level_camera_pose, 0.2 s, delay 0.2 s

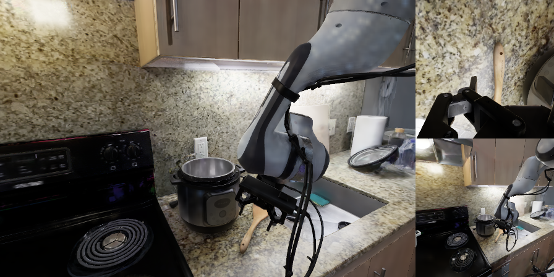R 132 393 521, -23 97 13, -84 -26 48, 85. Camera 490, 0 24 97, 100 2 0
R533598380477597513416474548085

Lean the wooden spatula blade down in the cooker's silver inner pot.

R533598382476596514416473547085
